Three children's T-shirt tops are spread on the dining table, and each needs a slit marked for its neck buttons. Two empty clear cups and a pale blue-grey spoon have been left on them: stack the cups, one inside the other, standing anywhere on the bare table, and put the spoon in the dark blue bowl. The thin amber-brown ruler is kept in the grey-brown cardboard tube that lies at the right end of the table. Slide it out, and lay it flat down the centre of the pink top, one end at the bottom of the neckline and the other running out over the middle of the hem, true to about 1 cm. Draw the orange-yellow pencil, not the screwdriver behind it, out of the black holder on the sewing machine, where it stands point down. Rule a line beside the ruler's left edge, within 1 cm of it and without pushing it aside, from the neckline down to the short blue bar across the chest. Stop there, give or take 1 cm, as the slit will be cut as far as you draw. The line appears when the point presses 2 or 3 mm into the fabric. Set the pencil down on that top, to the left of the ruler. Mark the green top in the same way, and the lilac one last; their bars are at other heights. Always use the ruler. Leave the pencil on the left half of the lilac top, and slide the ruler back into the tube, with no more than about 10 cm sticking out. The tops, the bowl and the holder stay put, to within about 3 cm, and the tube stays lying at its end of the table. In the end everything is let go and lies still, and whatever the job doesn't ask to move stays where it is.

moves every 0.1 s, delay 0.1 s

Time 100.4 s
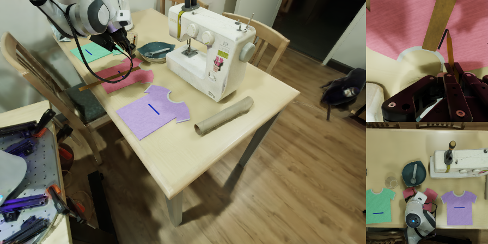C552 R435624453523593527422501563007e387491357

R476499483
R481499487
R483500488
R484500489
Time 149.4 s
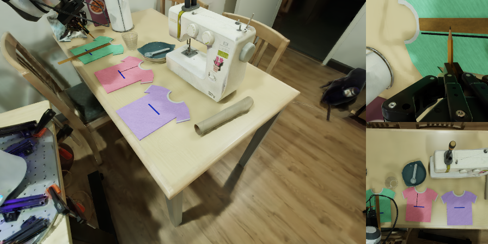C552 R365617501523589539432544441006e366509371

R495501498482437473494
R495501499484442476494
R494501499485447478494
R493505500486458483494
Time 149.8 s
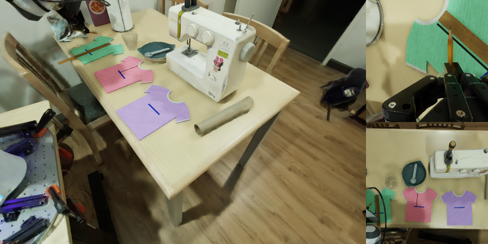C552 R366616500523589539501540408006e371509371

R490509502486466486494
R486517506486471489494
R483524510486473490494
R482529513486474491494
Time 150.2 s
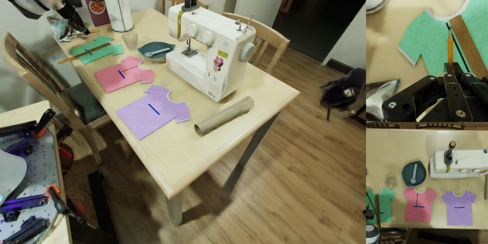C552 R366618500524591535538524411006e373513372

R482531514486475492494
R484524513490482495494
R484522511491483496494
R485520509491484496494
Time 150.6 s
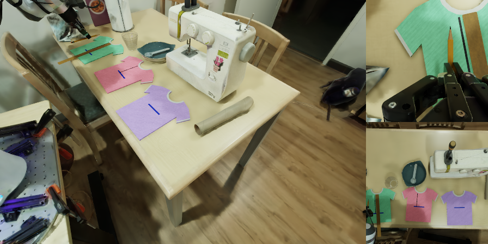C552 R364626503525592529558510419006e371523376

R484518506491484496494
R484513505493488498494
R484512504495492499494
R484511502497495501494
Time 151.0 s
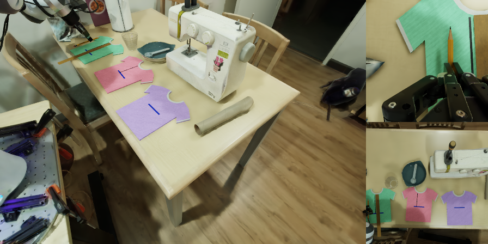C552 R364630504526593525567501426006e370531377

R484511501498496501494
R484511500498497501494
R484511500498497501494
R484509500498497501494
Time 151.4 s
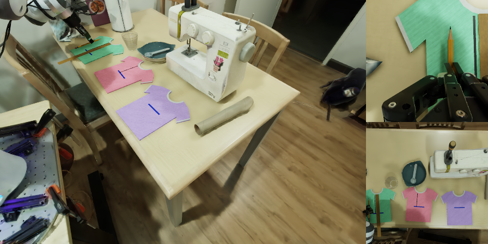C552 R364633505526593525568500427006e369534378

R484506500498497501494
R484503500498497501494
R485501500499497501494
R484501499498497501494
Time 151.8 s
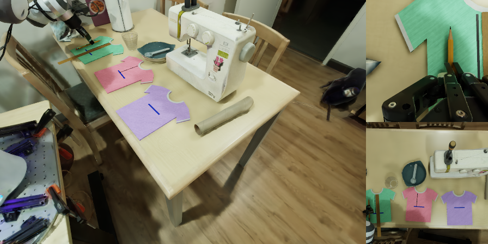C552 R364635505526593525569500427006e369536378

R484501498498497501494
R486501498
R490501499
R496501500
